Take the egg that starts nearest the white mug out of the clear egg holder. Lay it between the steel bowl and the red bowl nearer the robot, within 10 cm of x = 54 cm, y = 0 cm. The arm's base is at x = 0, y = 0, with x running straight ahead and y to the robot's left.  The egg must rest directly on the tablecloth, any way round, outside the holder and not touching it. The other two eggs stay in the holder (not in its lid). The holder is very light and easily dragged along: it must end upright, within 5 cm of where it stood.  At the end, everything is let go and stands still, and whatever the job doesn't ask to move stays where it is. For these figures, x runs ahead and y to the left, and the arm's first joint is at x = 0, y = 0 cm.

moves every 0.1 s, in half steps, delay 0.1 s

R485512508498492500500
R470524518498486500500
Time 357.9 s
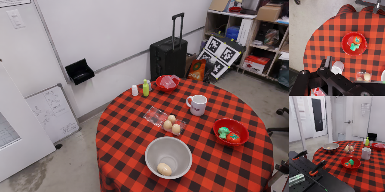C539 R613558369514597518448522418089e669484256

R449542529496476501500
R436554538496468499500
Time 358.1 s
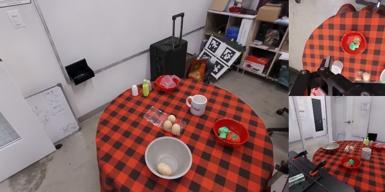C539 R611560370514597518450522416089e668483258

R435556541494468499500
R433560543494466499494
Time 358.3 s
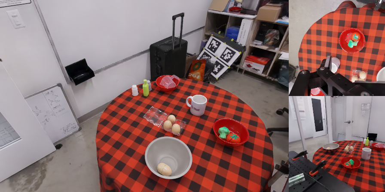C539 R606563372512598518457522413089e666481261

R431558547494466499494
R430558549494464499500
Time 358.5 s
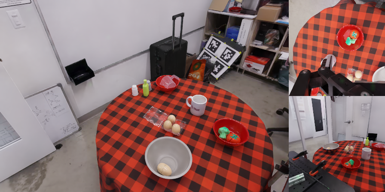C539 R601569374511598518466521408083e663479267

R445540543494472499500
R443540546494472499500
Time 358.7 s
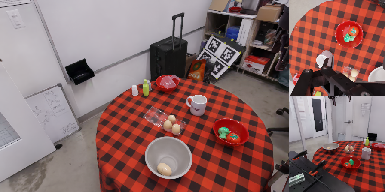C539 R596574376510598517473519406083e660477272

R438542548494470499500
R428548552494466499500
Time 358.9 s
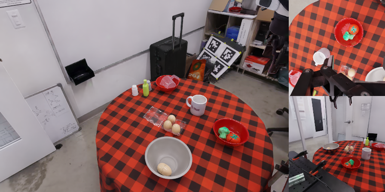C539 R593577379509598517480519404083e657476277

R441540544494472501500
R439544544494472501495
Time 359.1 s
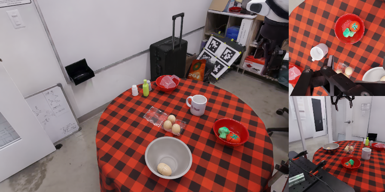C539 R589581381509598517488518402083e653475281

R435548547494470501495
R428552550494466501500
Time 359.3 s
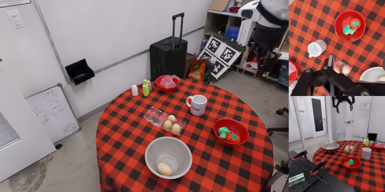C539 R585584383507598516494517402078e650475285

R441542544494474501500
R439546546494472499500
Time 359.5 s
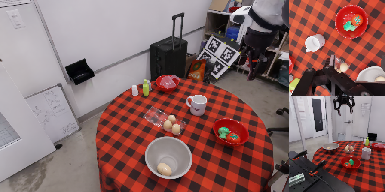C539 R582587385507599516500516401078e647474288

R436550549494470499500
R428556552496466501500
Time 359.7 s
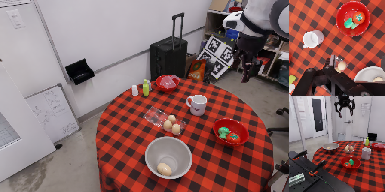C539 R578592387506599514508514401078e641475294

R441546544496474501500
R439552546496474501496
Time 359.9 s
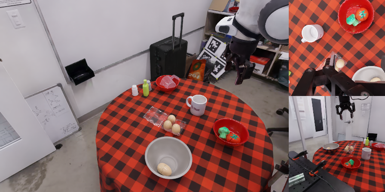C539 R573596389505599514516513402078e636476298

R438554548496470501500
R430560551496466501500
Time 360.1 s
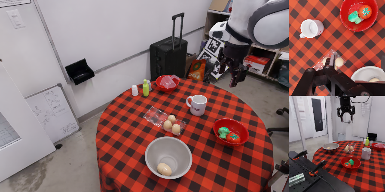C539 R571599391505599513520512403076e633476300

R443548544496474501500
R439552546496472499500
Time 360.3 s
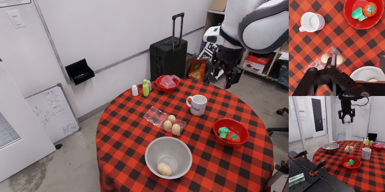C539 R566604394504599512529510405074e627478305

R435556547496470501500
R428562548496466501500
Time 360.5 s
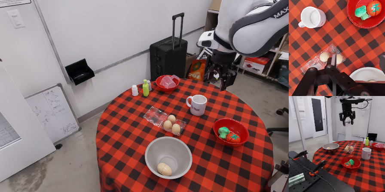C539 R563608396503599511536509407074e623480308

R439552542496472501500
R439558544496472501495
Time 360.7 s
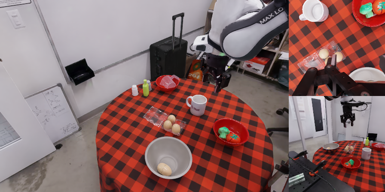C539 R560611397503599510541508409074e620482311

R437560546496470502495
R434568551496466502495
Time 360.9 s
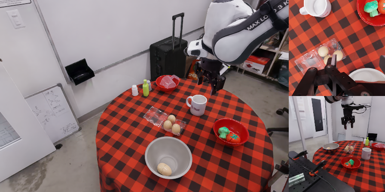C539 R557616399503599510547507412071e616485314

R445554543496474502500
R443560544496474502500
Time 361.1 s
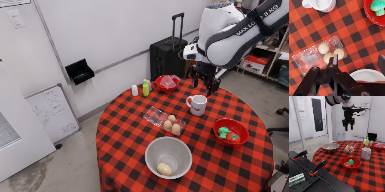C539 R552621401503600508555506417069e611489319

R439564544496470502500
R433570547494466503500
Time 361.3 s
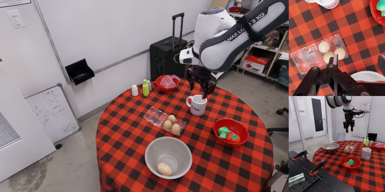C539 R550625403503600508559505419069e609491321

R445558541496474502500
R443562544494474503500
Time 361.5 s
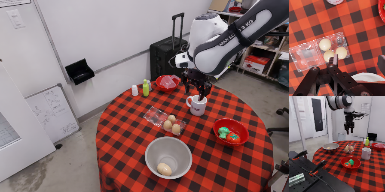C539 R547629404502600507565504424069e606495325

R441568544495470505500
R437574544495466505500
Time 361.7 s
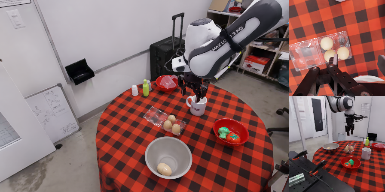C539 R543635407502600506571502430069e603500329

R447560539495474505500
R447566539496474502500
